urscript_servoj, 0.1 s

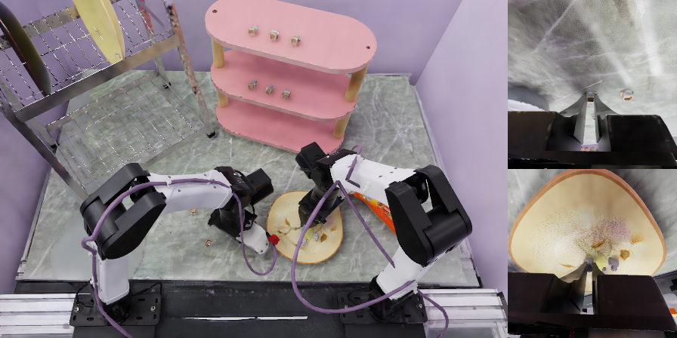R joints 28 96 53 -47 0 75, 210 -149 25, 0 0 -100, -73 -69 0, 9. L joints -55 109 67 -48 -1 72, 212 71 16, 0 1 -100, -81 59 0, 13. Camera -174 7 947, 51 -2 -86, -1 -100 1
servoj([0.4913, 1.6764, 0.9191, -0.8148, -0.0036, 1.3117]) # right
rq_move(229) # right
servoj([-0.9525, 1.9019, 1.1643, -0.8419, -0.0115, 1.2498]) # left
rq_move(217) # left

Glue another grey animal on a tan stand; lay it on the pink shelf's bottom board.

servoj([0.4910, 1.6755, 0.9306, -0.8326, -0.0036, 1.3102]) # right
rq_move(250) # right
servoj([-0.9525, 1.9006, 1.1626, -0.8400, -0.0115, 1.2498]) # left
rq_move(234) # left
